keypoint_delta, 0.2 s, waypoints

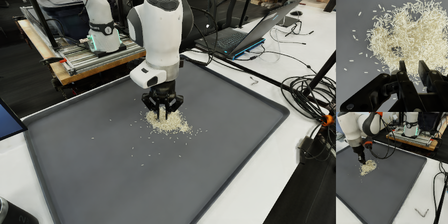R -8 422 395, 0 100 -1, 100 0 -6, 24. Camera 454, 2 72 70, 100 -3 0

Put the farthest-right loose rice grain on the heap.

R451489489503501501494501502
